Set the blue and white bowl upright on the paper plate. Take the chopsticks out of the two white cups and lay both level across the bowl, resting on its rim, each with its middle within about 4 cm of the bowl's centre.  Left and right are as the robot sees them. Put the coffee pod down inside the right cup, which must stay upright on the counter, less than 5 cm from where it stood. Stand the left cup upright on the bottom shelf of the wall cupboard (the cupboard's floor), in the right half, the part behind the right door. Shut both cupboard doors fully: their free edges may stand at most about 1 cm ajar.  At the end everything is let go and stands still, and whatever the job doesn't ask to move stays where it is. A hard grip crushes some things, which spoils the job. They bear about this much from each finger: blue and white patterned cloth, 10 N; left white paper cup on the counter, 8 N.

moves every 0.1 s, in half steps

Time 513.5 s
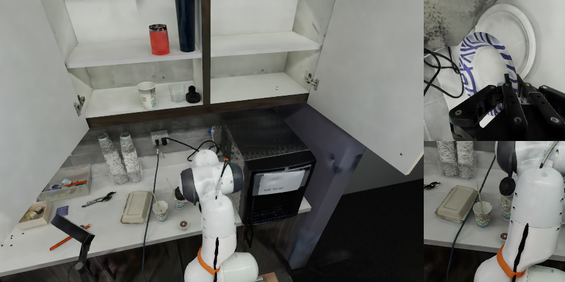C537 R486784491521572566478569431012e503649388

R546554559499512501500
R540546550499510501500
R536544546499510501500
R532540539499508501500
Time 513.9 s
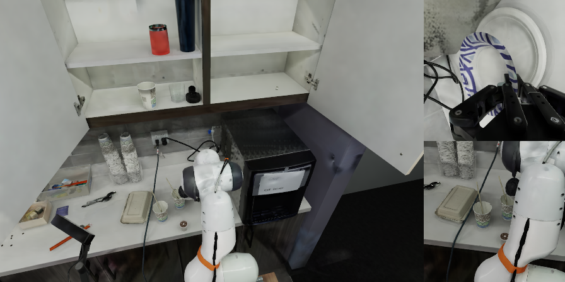C537 R491790498524572565476569432012e503654394

R528534534499508501500
R525530529499508501500
R524524524499506501500
R521520519499506501500
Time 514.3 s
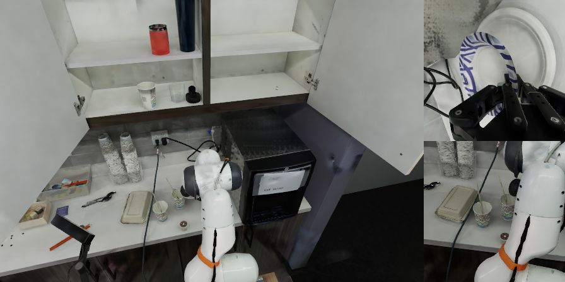C537 R494795503526572564474569432012e503658399

R518518516499506501500
R518516513499506501500
R518516513499506501500
R520516512499506501500
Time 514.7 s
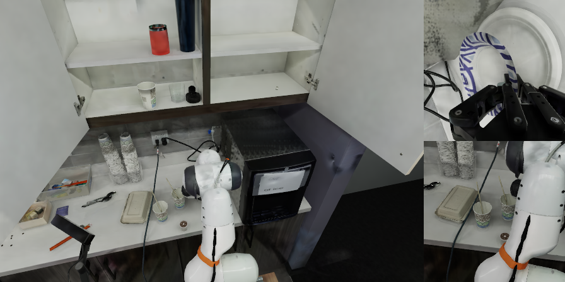C537 R495796505526572564474569433012e503660401

R517512509499506501500
R514510506499506501500
R511506503497506503500
R511504500497506503500
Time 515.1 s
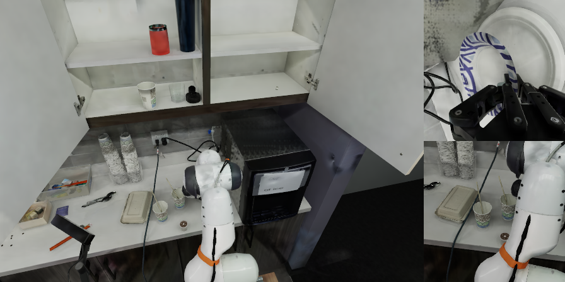C537 R496797506527572564473569433012e504661402

R510504499497506503500
R511504497497506503500
R509504497
R506504497
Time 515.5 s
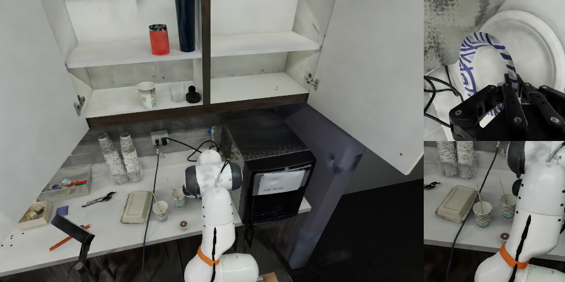C537 R497798506528573563471569433012e504661402

R500502497
hold
R496500499
hold
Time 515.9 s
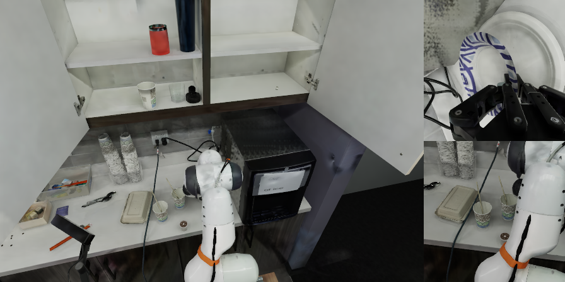C537 R497798506528573562470568433012e504661403

hold
hold
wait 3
R500518500
R499532501
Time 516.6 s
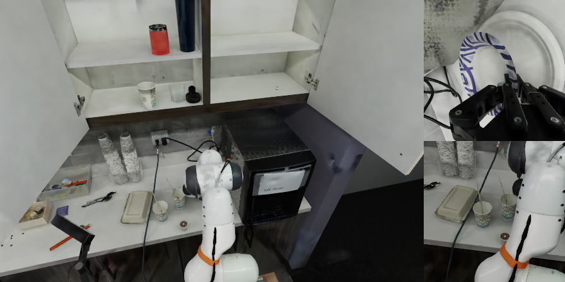C537 R497798505527574562471568432012e504662403

R497542503
R497544506
R498538510
R500524511506500500500
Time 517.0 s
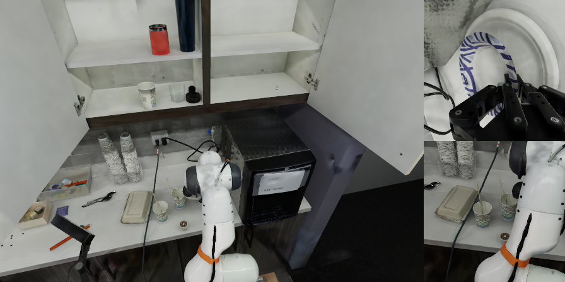C537 R497805505527575560471566431012e504665406

R501516510507500499500
R501514510508500500500
R501514507508500500500
R503516509507500499500
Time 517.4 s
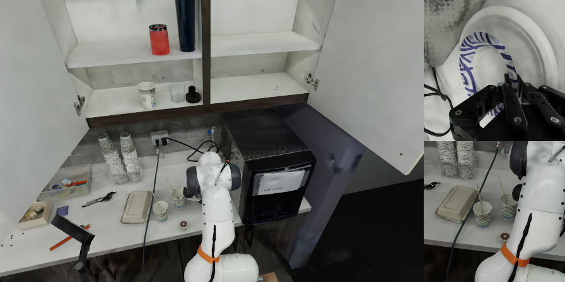C537 R496807505527575560471566431012e504667407

R503518509507500499500
R503512509507500499500
R501506510507500499500
R503502509507500499500
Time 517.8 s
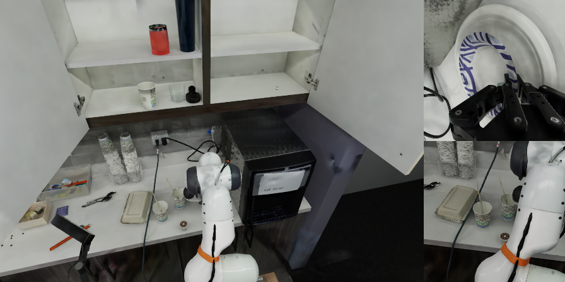C537 R496809505526575560471566431012e504668408

R503500509507500499500
R501502507507500499500
R501500507507500499500
R503502506507502499500
R501502504
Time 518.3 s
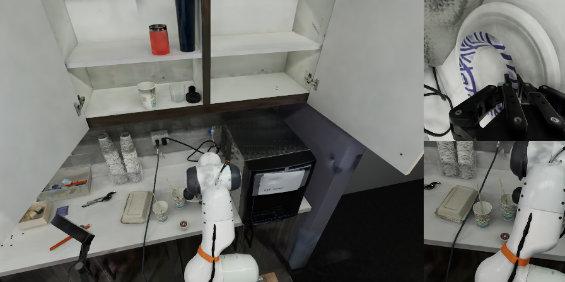C537 R496809506527574562471568432012e504668408

hold
hold
hold
hold
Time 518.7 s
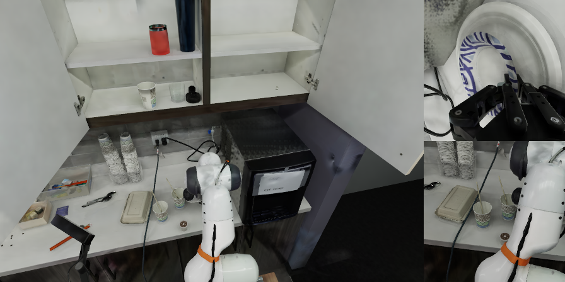C537 R497809506527573563471568433012e504668408

hold
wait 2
R499496496500500500514
R499490493500500500514
R484454466499502504513
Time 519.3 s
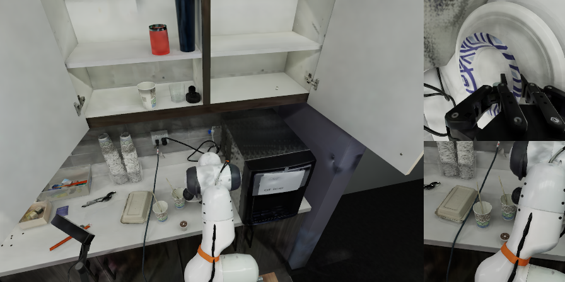C537 R497808507528572563471569434025e504668407

R464424432496502507500
R445398423493510521514
R433372423491518534514
R433364434490522541513
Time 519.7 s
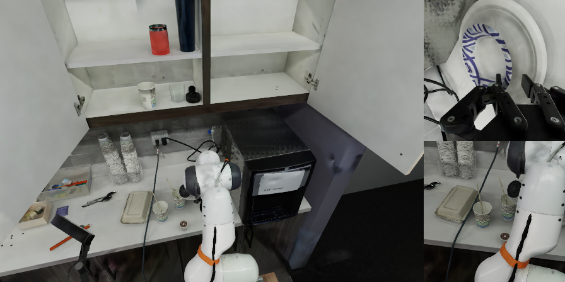C537 R490801502524575561462565434038e503662403

R439368445489524544500
R440380450489522547500
R440390452488520548500
R436398454488512551500
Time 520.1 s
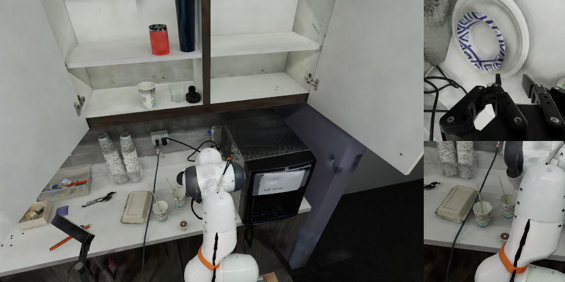C537 R478784498512583554437548439039e505652393

R433402457489506552500
R431410458489496552500
R430416459492488552500
R431428464495476547500
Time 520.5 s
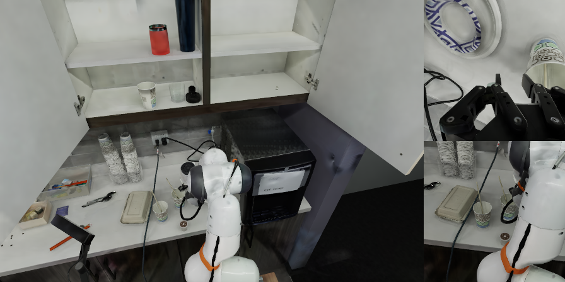C537 R465775494488588547428525436039e511649388

R441442468499472542500
R466456477504478530500
R483470488504486521500
R477480494504484521500
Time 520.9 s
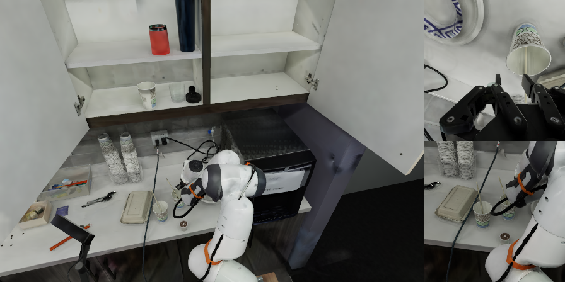C537 R459770491473586544431514429039e521649387

R463482494504478524500
R456478492504476527500
R472482497504482521500
R477484500503484520500
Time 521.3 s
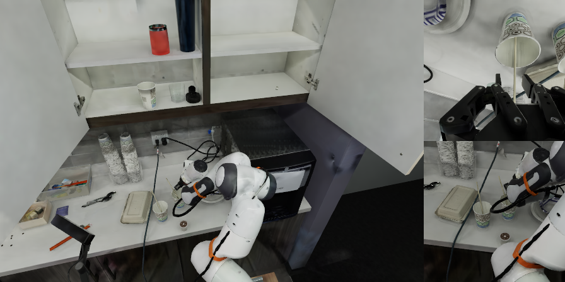C537 R454769489460582540437507423039e532653390

R479486501503486517500
R477482503504486516500
R479482504503486514500
R482484504503486511500
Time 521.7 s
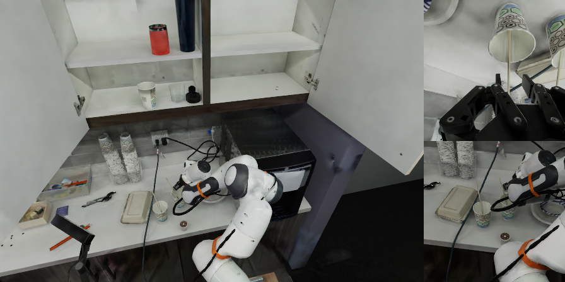C537 R450768488451579537441502419039e541659393

R483484503503486511500
R486484503504488510500
R491486503504490507500
R497488503504492504500
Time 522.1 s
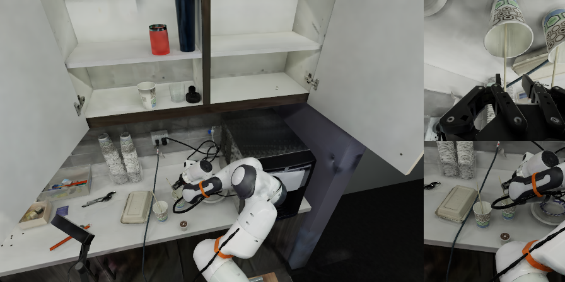C537 R448767488446577535444499417039e546663394

R501490501504494501500
R504488501504496499500
R504488501504496499500
R506488500504496499500
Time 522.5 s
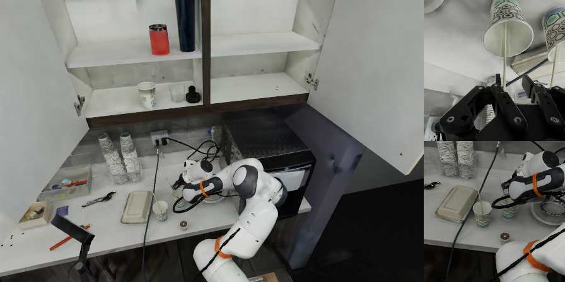C537 R447767489445576535445498416039e547664395

R506490500
R507494499
R503498497
R500502494
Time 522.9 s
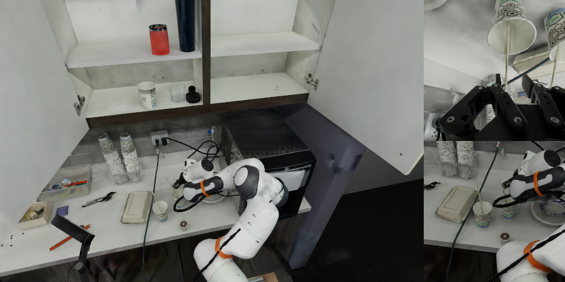C537 R448766489445575535447500415039e547664394

R499502493
R499504493
R500502494
hold
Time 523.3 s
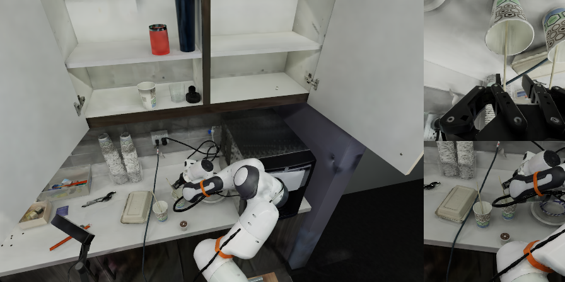C537 R448766489444575535447499415039e547664394

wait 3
R489516511
R479532518501504499500
R470542524
R470532526
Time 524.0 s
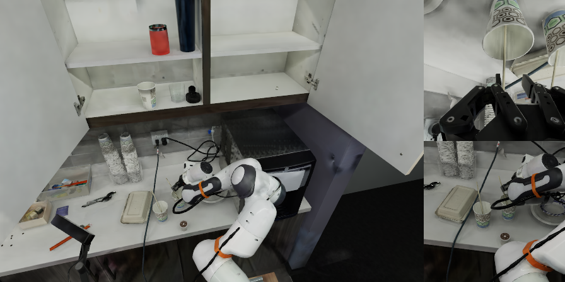C537 R446771488444576534447499415039e545665396

R471524531
R476518532503506500500
R478518532501508501500
R480520528500508500500
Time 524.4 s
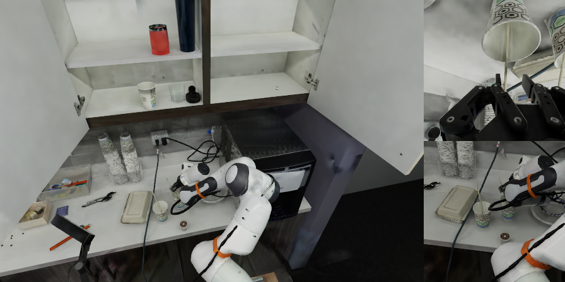C537 R443774491445576535446500416039e540666400

R480518525500508500500
R480516525500506500500
R481516524501506501500
R483516522501506501500
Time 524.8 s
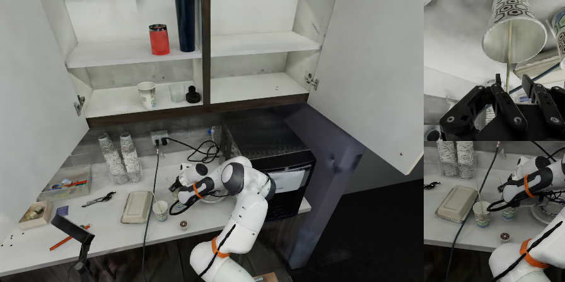C537 R442776492446576536445501416039e537667402

R483514520500506503500
R484510515
R486506514
R488506514
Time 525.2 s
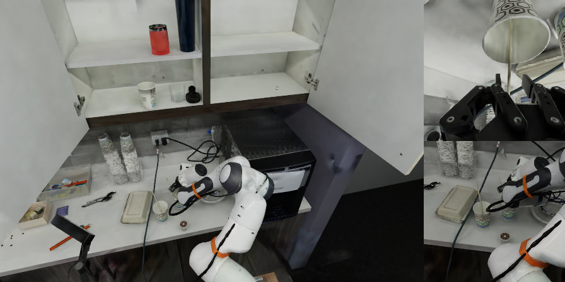C537 R441777493446576536445501416039e536667403

R490506513
R489506511
R490506510
R490504507
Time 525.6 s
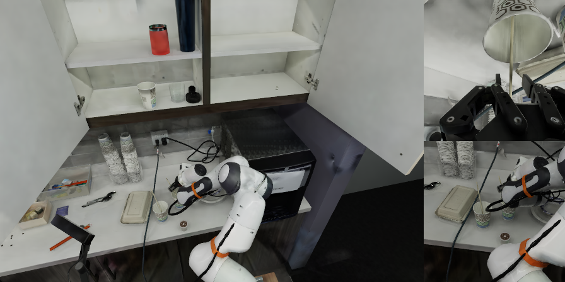C537 R441777494446576537443500417039e535667403

R493504504
R497502503
hold
hold
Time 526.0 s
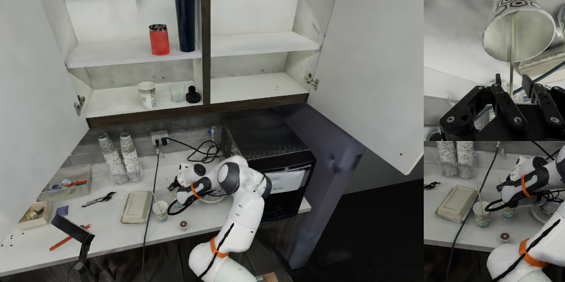C537 R440777495446576537443500418039e534668404

hold
hold
hold
hold
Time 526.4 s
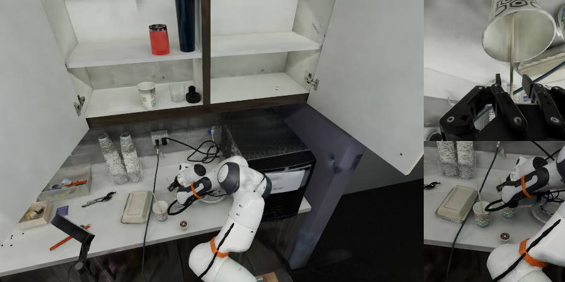C537 R440777495446575537443499418039e534668404

R503500497501498499460
R503500497501500499460
R504500499500500500461
R504500499499500499476
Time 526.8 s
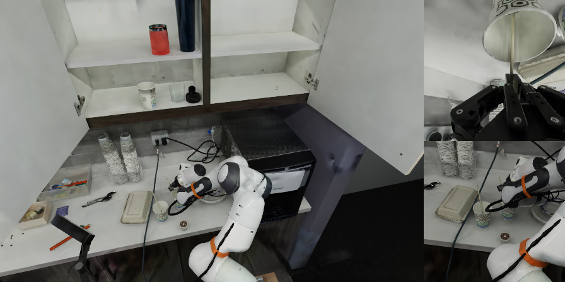C537 R440777495446575537443500418006e534668404

R503500497499500499491
R500500497499500499495
R500500497499500499495
R500500497499500499495
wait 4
R491470503496500496495
R484440510494500491495
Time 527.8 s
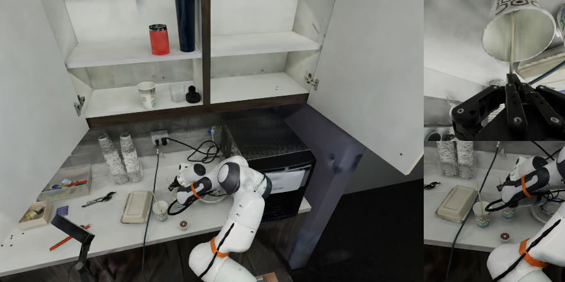C537 R439777494446576537444500417004e534668404

R471420522488500481495
R467414532482502470495
R461426538477504461495
R453438540474504456495
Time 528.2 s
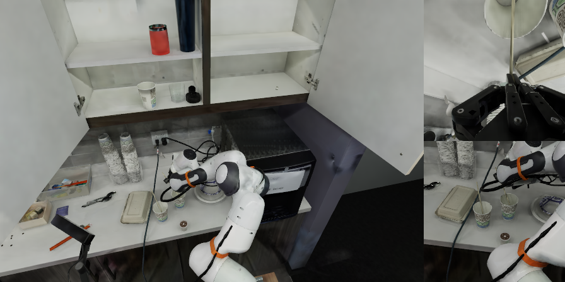C537 R435767498458587527445499417004e530663402

R447450543474506456495
R443460547472506457495
R454476556472512460495
R462492565471518464495
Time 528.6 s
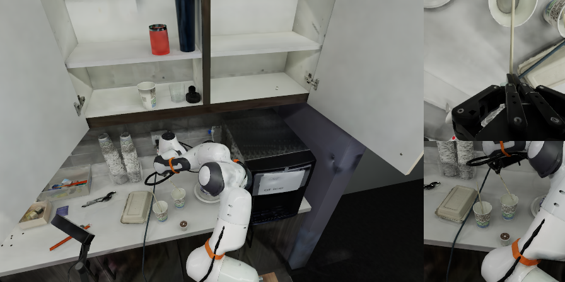C537 R430760503483597516441504419004e514663404

R486516561468512467495
R506540555464502471495
R531558540464488477495
R548566529465474484495
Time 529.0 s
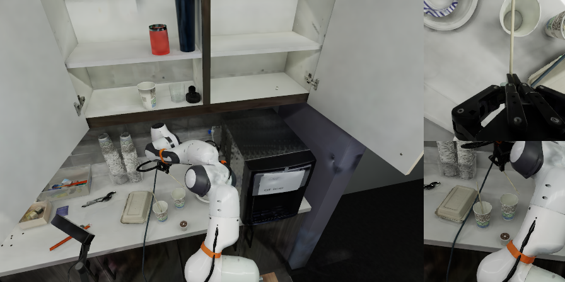C537 R436762508504600501439503421004e502673411

R539556520473474493495
R545550518479476495495
R548544515485480496495
R558544514485480493495
